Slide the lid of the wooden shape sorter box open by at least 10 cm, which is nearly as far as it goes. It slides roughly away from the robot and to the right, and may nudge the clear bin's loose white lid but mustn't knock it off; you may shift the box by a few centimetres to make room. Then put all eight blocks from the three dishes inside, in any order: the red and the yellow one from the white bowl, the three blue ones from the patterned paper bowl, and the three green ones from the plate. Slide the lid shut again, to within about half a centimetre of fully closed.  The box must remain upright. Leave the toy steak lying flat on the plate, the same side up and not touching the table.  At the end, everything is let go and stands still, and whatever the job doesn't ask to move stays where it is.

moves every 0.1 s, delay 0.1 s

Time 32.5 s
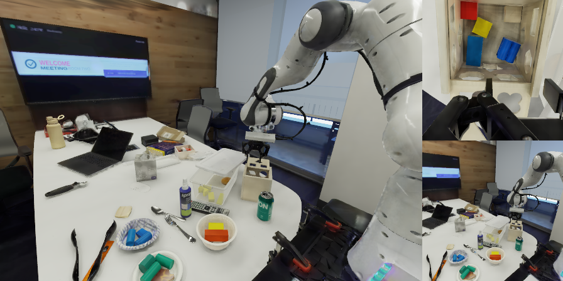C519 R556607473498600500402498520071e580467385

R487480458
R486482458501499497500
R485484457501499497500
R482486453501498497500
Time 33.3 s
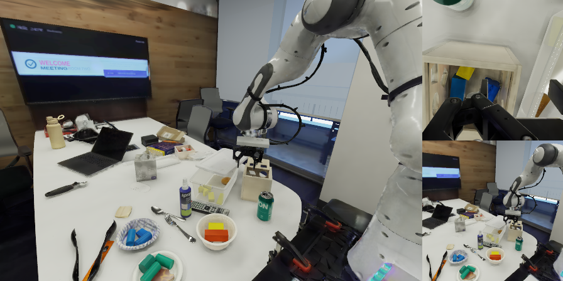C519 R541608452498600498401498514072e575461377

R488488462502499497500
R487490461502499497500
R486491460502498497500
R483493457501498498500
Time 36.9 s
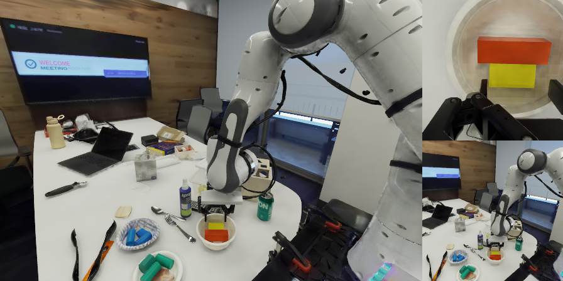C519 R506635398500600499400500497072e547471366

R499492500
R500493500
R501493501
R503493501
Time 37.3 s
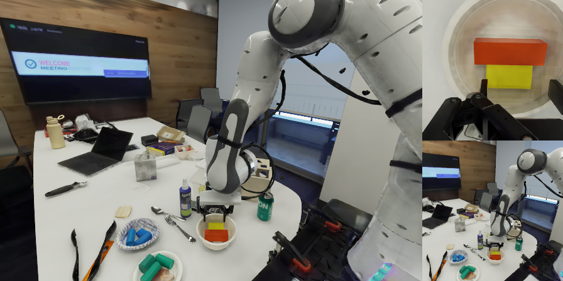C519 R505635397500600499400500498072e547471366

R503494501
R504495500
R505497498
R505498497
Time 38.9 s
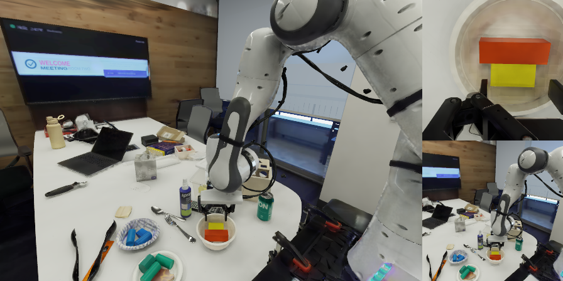C519 R507635396502600499400502498072e547471365

R498523501
R495520503
R493519504
R493519505501501503500
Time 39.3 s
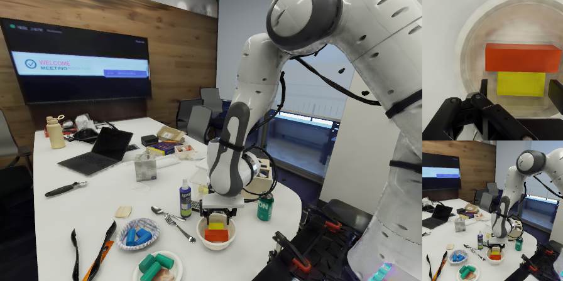C519 R508638396503600499400503498072e546473366

R493520504501501503500
R493520504501501502500
R493517504
R492514505501501503500
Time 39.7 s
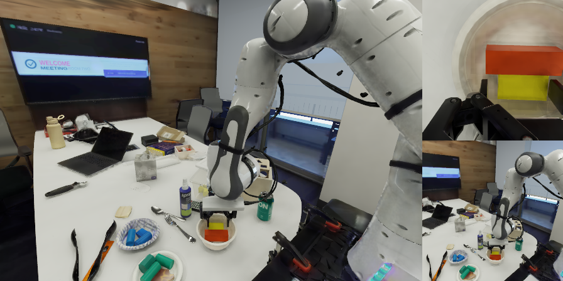C519 R509640396503600499400503498072e545475366

R492512505501501503500
R492511504501501503500
R493511504501501503500
R494510503
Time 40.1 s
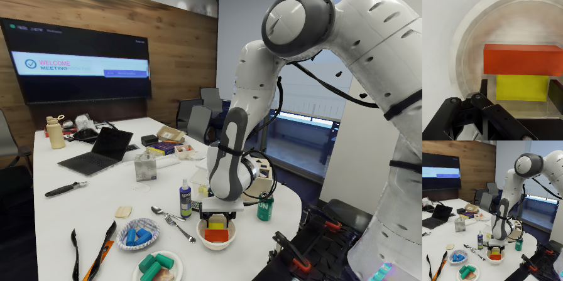C519 R507641396501600500400501498072e544476367

R496508501
R497504500
R498501500
hold
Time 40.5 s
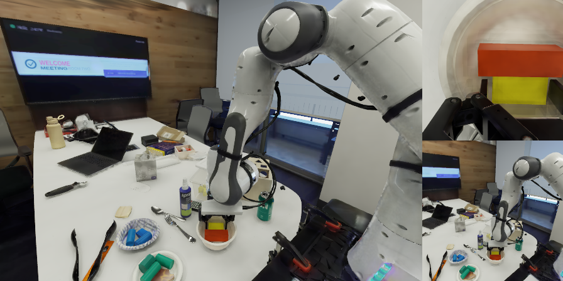C519 R507644397500600500400500498072e543478368

R500497500
R501497499
R501498499
R501498499
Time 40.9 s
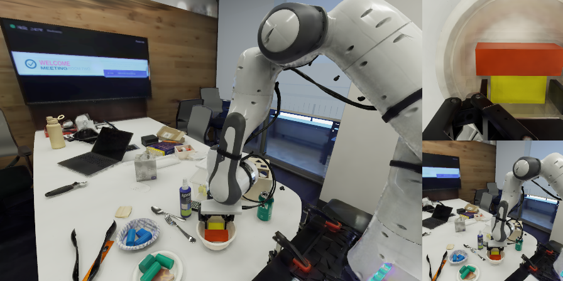C519 R506644397500600500400500499072e544478369

R501498499
R502498499
R502498499
R502498499
R502498499500500499460
R502498499500500499460
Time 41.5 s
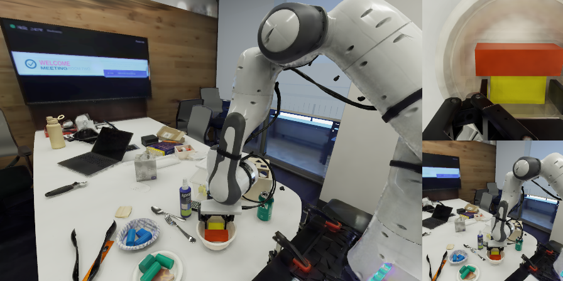C519 R506644397500600500400500499069e544478369

R502498499500500499460
R501498499500499499460
R501498499500499499460
R501498499500499499460
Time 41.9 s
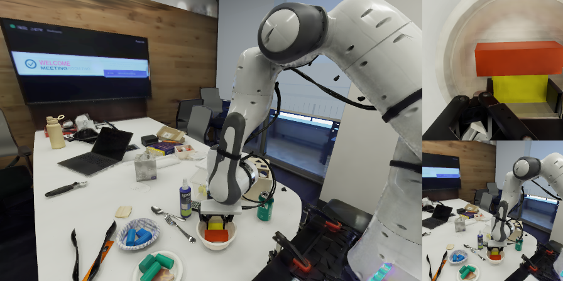C519 R506644397500600500400500500060e544478369

R502498499
R502498499
R502499500
R502500501
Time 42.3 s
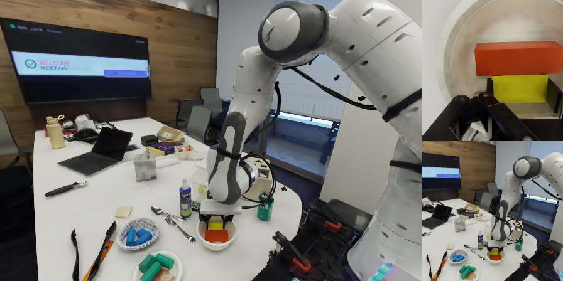C519 R506643396500600500400500499060e544477368

R502488501
R501476501
R501456502500499500490
R502439503500497500490
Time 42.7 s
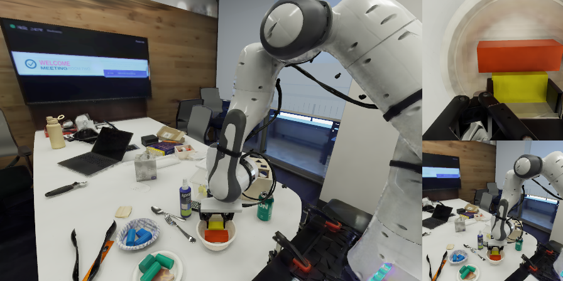C519 R506639397501600500400501498060e546473366

R510429512500494500490
R519425521500492501490
R531433535500490501490
R540442546500489501490
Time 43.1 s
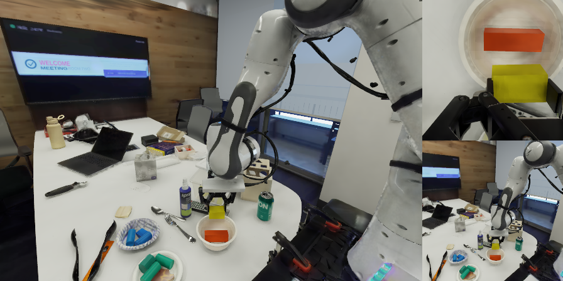C519 R508619401501600499400501492060e556461362

R541459549500490500490
R538472547501490500490
R532482543501491500490
R521490532501493500490
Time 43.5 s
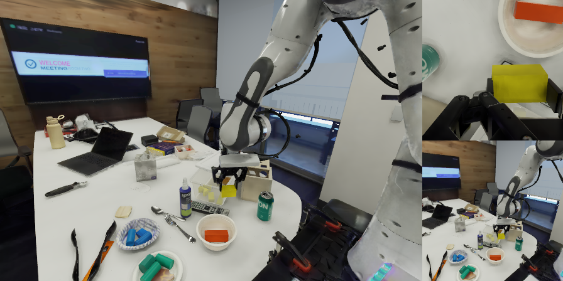C519 R522607416500600499402500482060e568453362

R520493533501493500490
R520493537501492500490
R523493543501492500490
R518494540501493500490
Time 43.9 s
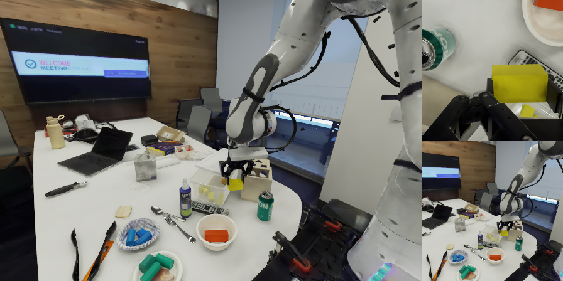C519 R528605422501600499403500477060e572452363

R519495542501493500490
R520496543501493500490
R523497547501492500490
R518499541501494500490
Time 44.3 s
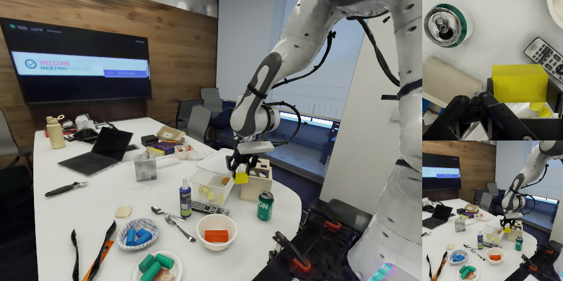C519 R536603433500600499405500470060e576452366

R519501543501494500490
R520503545501493500490
R522505550501492500490
R519507544501494500490
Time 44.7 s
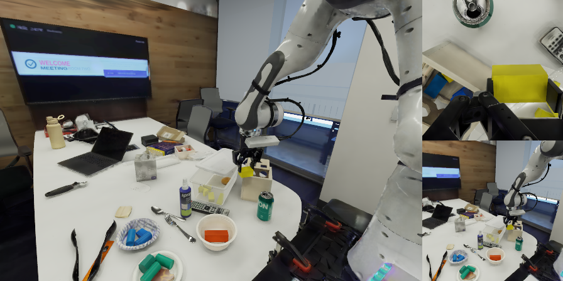C519 R542601441500600499406500465060e579453369

R520509546501494500490
R520509547501493500490
R522509550501492500490
R518509545501494500490
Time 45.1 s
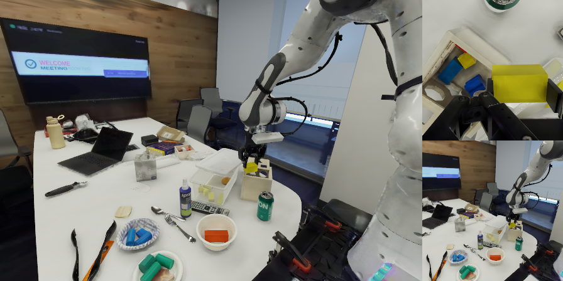C519 R549600450500600499409500459060e581454372

R517510542500494500490
R514510538500495499490
R512510536501495499490
R511510533501496500490
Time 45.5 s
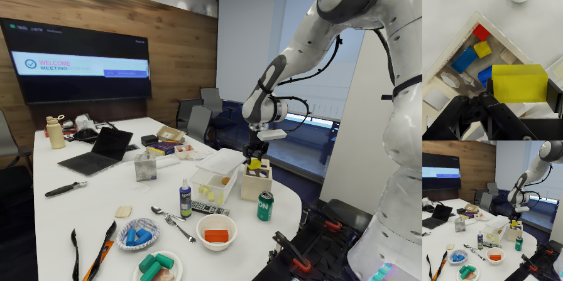C519 R554600458500600499411499455060e583457376

R510510530501497500490
R510510527501497500490
R508510525
R507510524
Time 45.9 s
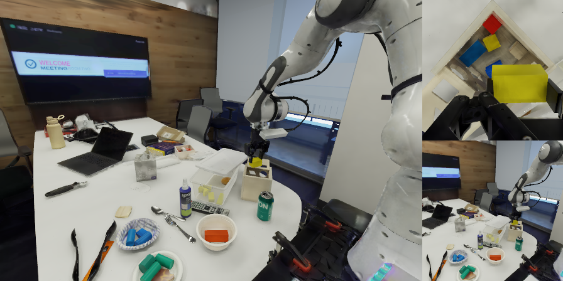C519 R557600462500600499412499453060e584458378

R507510523501498499490
R507509523
R506509521
R506509519
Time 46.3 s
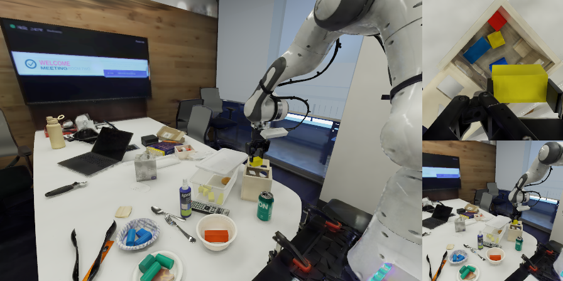C519 R558600465500600499412499452060e584459379

R505510517
R504510516
R504510515
R504509515
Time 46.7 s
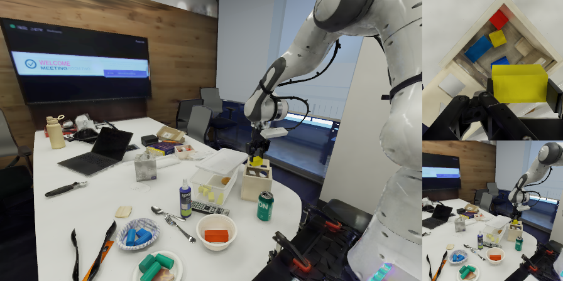C519 R558601466500600499413500451060e585460381

R503508513
R502506509
R500504505
R498501502
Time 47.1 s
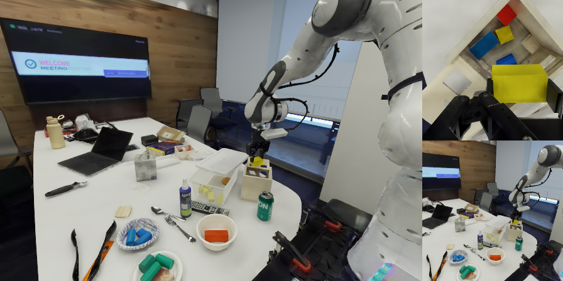C519 R560603469500600499413500451060e585462383

R498499500
R498498499
R500498498
R501498498
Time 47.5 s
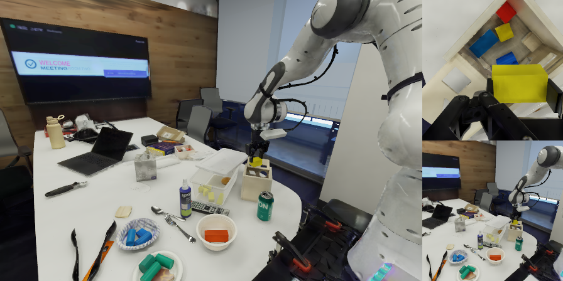C519 R559603469500600500413500451060e585463383

R501498498
R501498498
R501498498
R501498498
R501498498
R503509493500492500490
R505520487500485500490
R504529488500485501490
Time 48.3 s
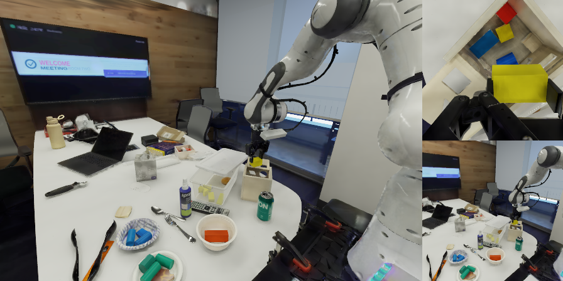C519 R559604468501600500415501448060e585463384

R502535493500489501490
R501537498500494501490
R500537501500496501490
R500536503500497502490
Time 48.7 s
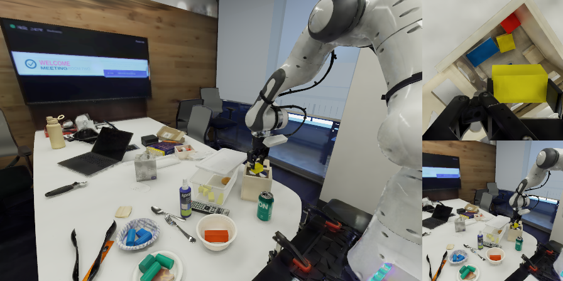C519 R560613465502600499418501442060e585466386

R500533505501497502490
R499527507501497502490
R499524507501497501490
R499521507
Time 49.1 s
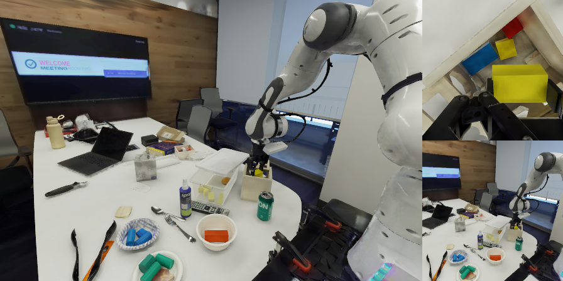C519 R560620464501600499419501442060e584469389

R499519507
R499516507
R499515507
R499515507
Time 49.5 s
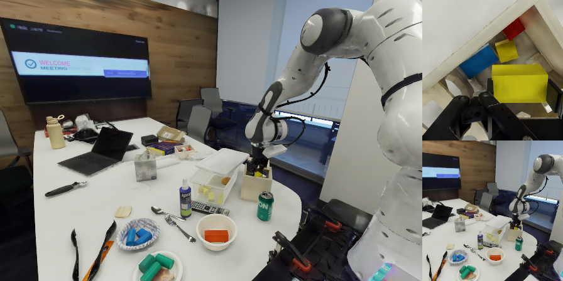C519 R560623463501600499419501441060e584472390

R500516506
R500516506
R500514507
R500511507
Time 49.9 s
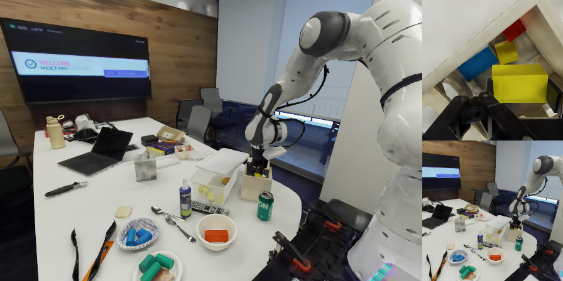C519 R560625463501600499419500441060e583473391

R500509508
R500508508
R500507507
R500508507
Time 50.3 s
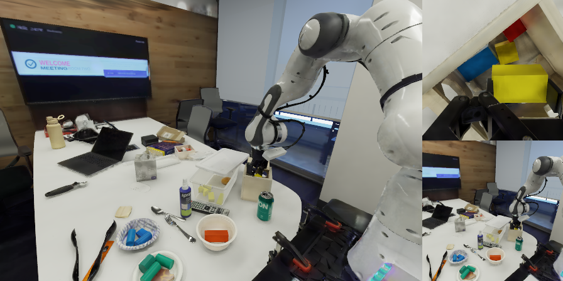C519 R560626464501600500419500441060e583474392

R500507506
R501506504
R501503503
hold
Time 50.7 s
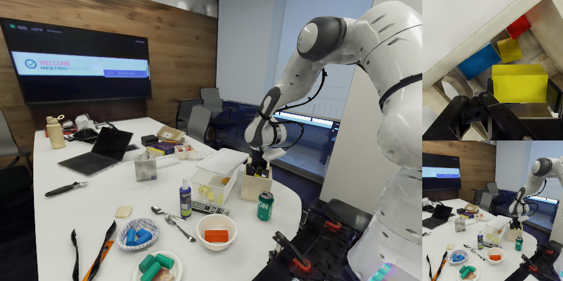C519 R560628465501600500420501440060e583475393

hold
R499498499
R499498498
R499498498
R499498498
R499498498
R499499498
R499499498
R499499498
R499499498499501500514
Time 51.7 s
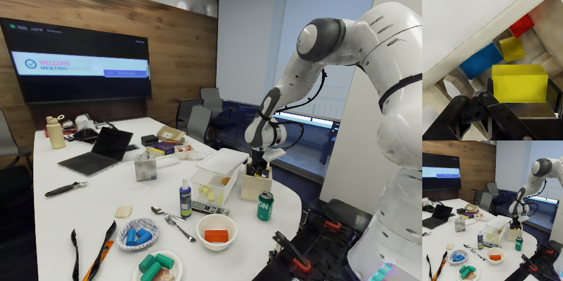C519 R561628466501600500420501439060e583476393

R499499498499501500508
R499499498499501500508
R499499498
R500499498
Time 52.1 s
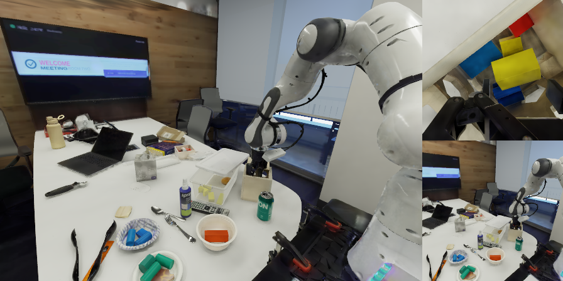C519 R560628465500600500420500440068e583476393

R500499498
R500499498
R500499498
R500498499
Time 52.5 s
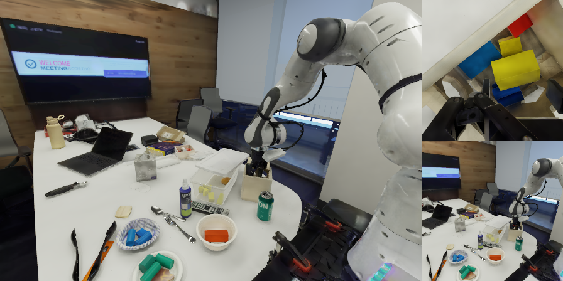C519 R560628465500600500420500440068e583476393

hold
hold
hold
hold
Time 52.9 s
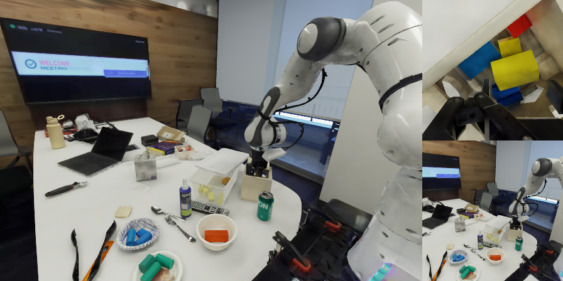C519 R560627465501600499420500440068e583474392

R500489500
R500477500
R500459499500499500500
R500444497501497500500
R494436485500492501500
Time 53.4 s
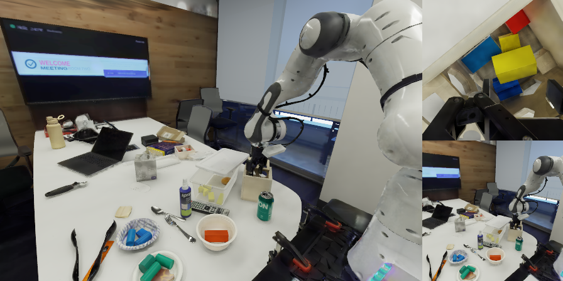C519 R559617467501600500420500439068e584468388

R489433474500487501500
R484448463500484500500
R482463457500484500500
R482477454500485499500
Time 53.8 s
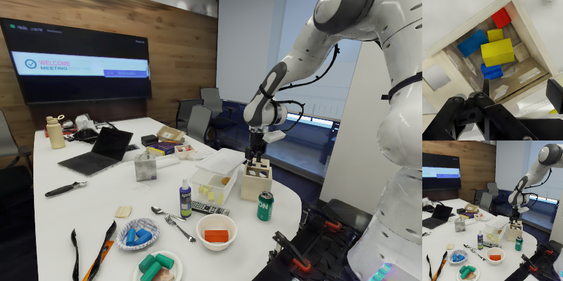C519 R552601458499600499428499430068e585459379

R481489454501485499500
R480496455501485499500
R480499458502484499500
R487500473503488500500
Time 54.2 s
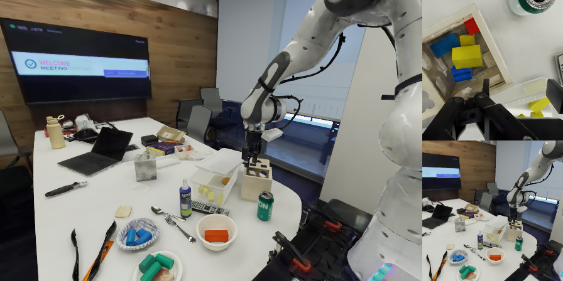C519 R546600446500600496436497423068e584454373

R487502475504488500500
R485504474504487500500
R480506469504485500500
R484504477504488500500
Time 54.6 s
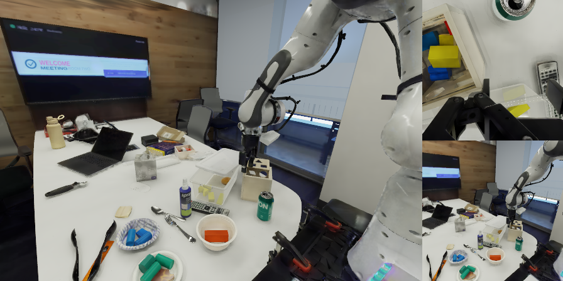C519 R540601436501600496444497417068e583452370

R483505476504488501500
R482507475504488501500
R479509470504486501500
R484507478503489501500
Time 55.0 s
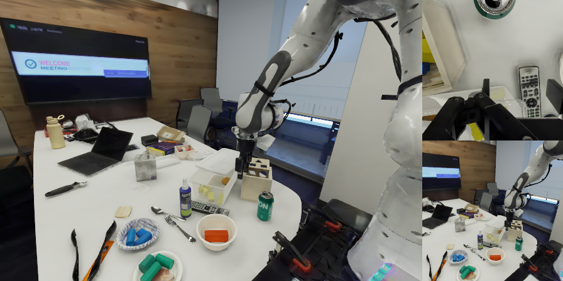C519 R533604426501600497454497411068e580452368

R482508477503489501500
R481510476504488501500
R477513471504487501500
R481511478503490501500
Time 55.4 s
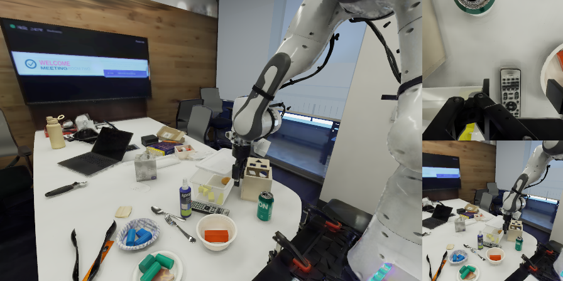C519 R529606418501600497463498407068e578452366

R479514477503490502500
R477517476503489502500
R474521472503488502500
R478518478502491502500
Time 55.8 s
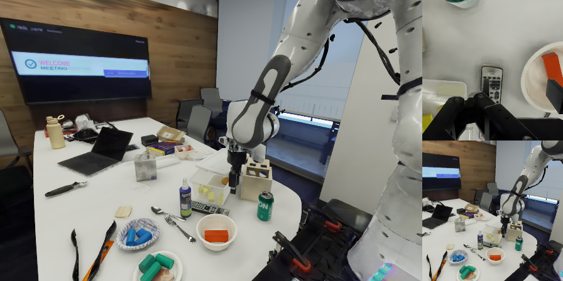C519 R523609410502600498472498404068e574452365

R477520477502491502500
R476522477502490502500
R473525473502488502500
R479521480502491502500
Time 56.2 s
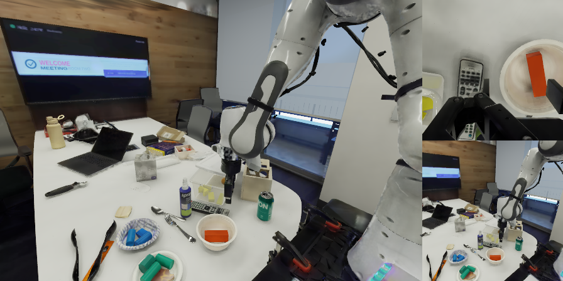C519 R517613401502600498482498402068e569454365

R478523480502491502500
R478525481502490502500
R476527480502489503500
R478525484502491503500
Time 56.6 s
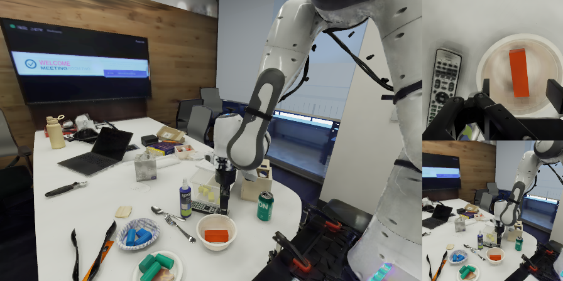C519 R512619391502600498492498400068e563458365

R482527492502493502500
R486528499502495502500
R488528503502496502500
R489527504502497503500
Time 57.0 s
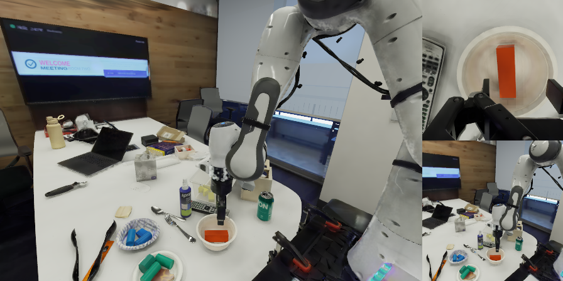C519 R510624388503600498496498400068e559461366

R489525504502498503500
R489522504502498503500
R490519504502498502500
R490518504502498502500
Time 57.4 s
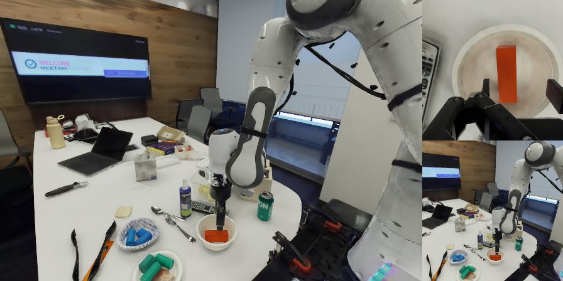C519 R509629388502600498497498400068e555465367

R490517504502498502500
R490516503502498503500
R491514504502498503500
R492511504502498503500
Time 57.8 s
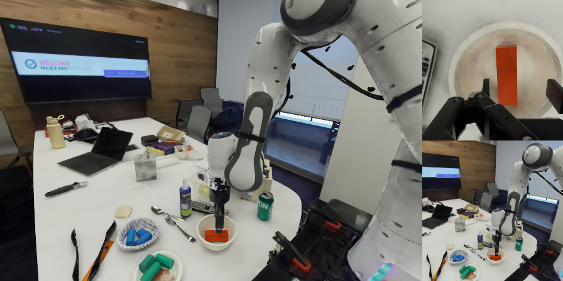C519 R509631387502600498498498400068e553467368

R492509505502498502500
R492507505502498502500
R492507505502499502500
R493507504
